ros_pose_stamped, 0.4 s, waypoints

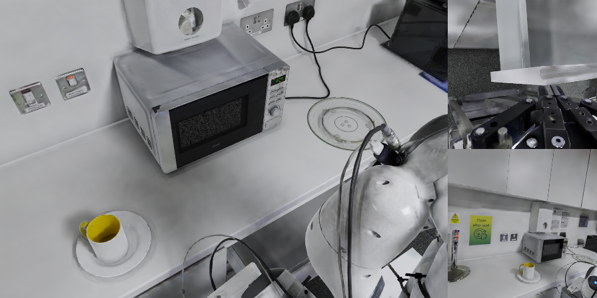R 242 175 -85, 32 -51 -80, -7 -85 52, 0. Camera -6 468 869, 58 -35 -73, -52 -86 0
pose: {position: {x: 0.2416, y: 0.1753, z: -0.0854}, orientation: {x: 0.949, y: 0.012, z: 0.166, w: 0.269}}
gripper: {position: 0.0003}

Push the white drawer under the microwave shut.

pose: {position: {x: 0.2979, y: 0.1619, z: -0.0788}, orientation: {x: 0.945, y: 0.010, z: 0.265, w: 0.191}}
gripper: {position: 0.0000}
